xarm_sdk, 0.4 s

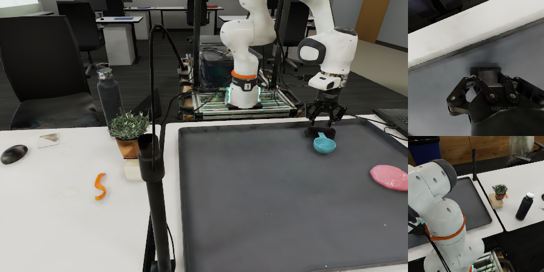R 351 216 48, -1 1 -100, 32 95 1, 55. Camera 1132 -304 507, -85 8 -52, 9 100 0
arm.set_servo_cartesian([350.7, 215.8, 48.1, 179.4, -0.8, 161.5])
arm.set_gripper_position(533)

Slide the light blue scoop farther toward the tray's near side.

arm.set_servo_cartesian([354.9, 119.6, 63.4, 179.7, -0.1, 201.3])
arm.set_gripper_position(151)
